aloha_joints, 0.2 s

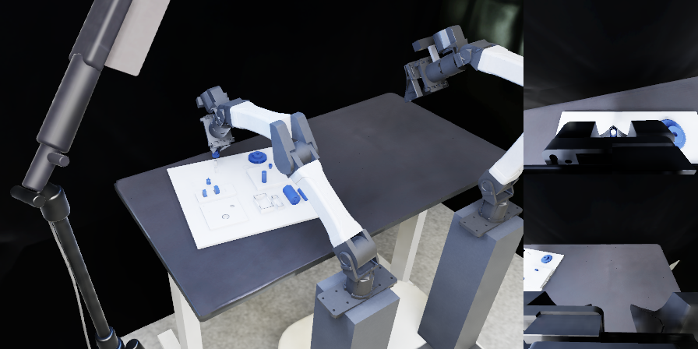R joints 0 72 73 -41 -1 -1, 339 -251 235, 77 0 -64, 1 -100 0, 74. L joints 7 145 134 -35 11 13, 624 300 74, 70 -11 -70, -17 -98 -2, 12. Camera -520 848 886, 69 -43 -58, -53 -85 0
[0.117, 2.527, 2.345, -0.617, 0.190, 0.219, 0.17, -0.005, 1.251, 1.266, -0.713, -0.009, -0.012, 1.00]

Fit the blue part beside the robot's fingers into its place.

[0.124, 2.524, 2.303, -0.578, 0.215, 0.226, 0.00, -0.005, 1.251, 1.266, -0.713, -0.009, -0.012, 1.00]
